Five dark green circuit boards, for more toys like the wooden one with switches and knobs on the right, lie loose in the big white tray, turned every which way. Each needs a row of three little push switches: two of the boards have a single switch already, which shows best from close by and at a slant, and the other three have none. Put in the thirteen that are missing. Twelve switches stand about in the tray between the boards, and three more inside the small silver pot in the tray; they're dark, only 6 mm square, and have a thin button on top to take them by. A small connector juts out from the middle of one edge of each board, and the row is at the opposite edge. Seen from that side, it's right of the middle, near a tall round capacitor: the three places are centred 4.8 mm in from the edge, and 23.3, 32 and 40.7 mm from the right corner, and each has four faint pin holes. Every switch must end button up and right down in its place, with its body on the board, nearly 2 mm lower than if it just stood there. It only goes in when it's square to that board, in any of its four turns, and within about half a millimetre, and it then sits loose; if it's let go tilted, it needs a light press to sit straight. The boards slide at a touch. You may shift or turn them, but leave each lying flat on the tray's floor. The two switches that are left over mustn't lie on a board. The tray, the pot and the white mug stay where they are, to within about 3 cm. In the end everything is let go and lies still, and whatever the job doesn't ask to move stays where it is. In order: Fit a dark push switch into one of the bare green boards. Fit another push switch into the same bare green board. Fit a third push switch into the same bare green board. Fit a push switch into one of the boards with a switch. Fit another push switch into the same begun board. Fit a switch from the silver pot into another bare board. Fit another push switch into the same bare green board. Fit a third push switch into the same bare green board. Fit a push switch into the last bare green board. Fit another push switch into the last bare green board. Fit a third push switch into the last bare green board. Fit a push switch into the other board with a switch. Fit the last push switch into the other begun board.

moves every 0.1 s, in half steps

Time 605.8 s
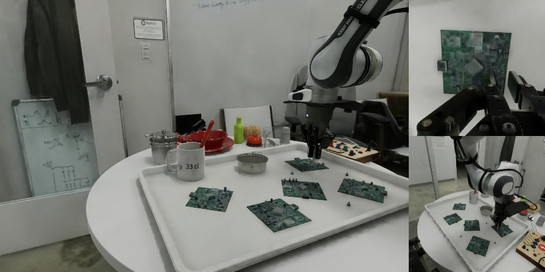C515 R583566429499600503526503404017e618425345

R425480445493478498500
R423484444493478496500
R430488448494480495500
R441490455494482495500
R459492462495488497500
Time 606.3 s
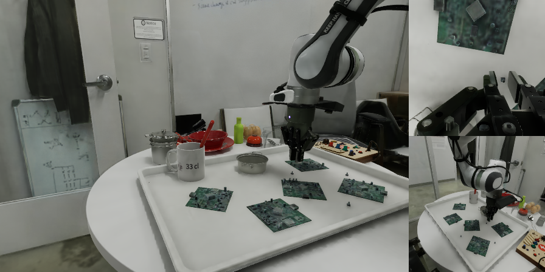C515 R567566423499600502539503408017e612425345

R469496467495492497500
R477498471495494497500
R484498475494496495500
R492506480495498497500
R499512482495500497500
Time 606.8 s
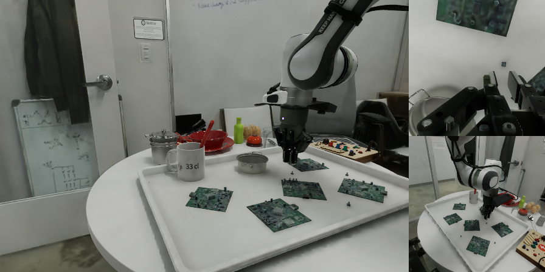C515 R562567420499600502543502410017e610426344

R502516487495502497500
R503518489
R504518493
R503516495
R501512498
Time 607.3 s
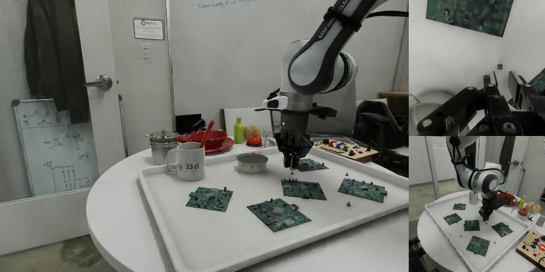C515 R563570419499600500543500410017e610427346

R500506500
hold
hold
hold
hold
hold
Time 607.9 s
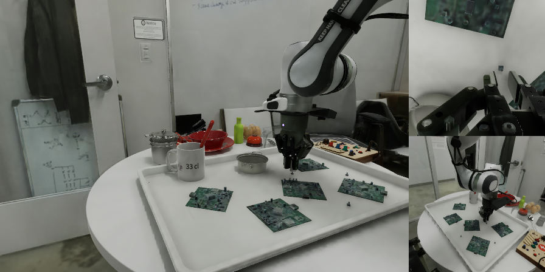C515 R562571419499600500542500409017e610428346

hold
hold
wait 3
R500504500
R501508502
R502514499
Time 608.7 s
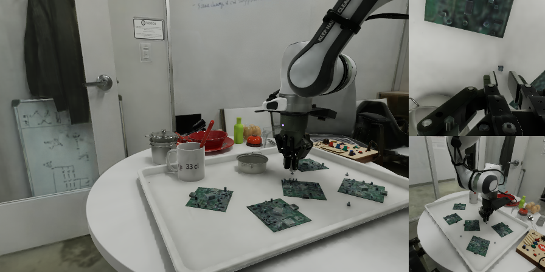C515 R563571419500600500542500409017e610428346

R501518496
R501518496
R499514496
R498508499
R498506501
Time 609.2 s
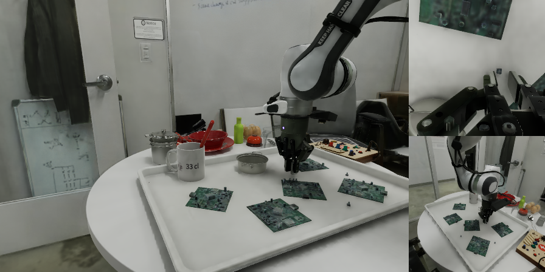C515 R563573418500600499542499409017e609429347

R498504501
R498504501
hold
hold
hold
R500502500
